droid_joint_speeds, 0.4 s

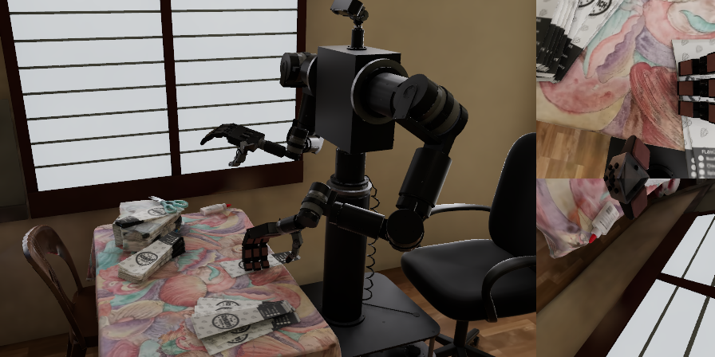R joints 95 -78 -132 -109 -90 86 63, 353 -473 239, 93 1 -38, 1 -100 0, 117, tips -37 84 167, 68 210 227, 65 238 202, 65 258 170. L joints 56 72 136 87 107 50 54, 355 166 49, -63 -35 -69, -77 34 53, 90, tips -29 -94 162, 5 -187 191, 0 -210 166, -1 -232 139. Camera 947 1677 957, -32 -88 -34, -94 34 0

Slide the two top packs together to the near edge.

[0.00, 0.00, 0.00, 0.00, 0.00, 0.00, 0.00, 0.00, 0.000, 0.000, 0.000, 0.000, 0.000, 0.000, 0.000, 0.000, 0.000, 0.000, 0.000, 0.000, -0.03, 0.14, 0.04, -0.10, 0.08, -0.05, -0.01, 0.26, 0.000, 0.000, 0.000, 0.000, 0.000, 0.000, 0.000, 0.000, 0.000, 0.000, 0.000, 0.000]
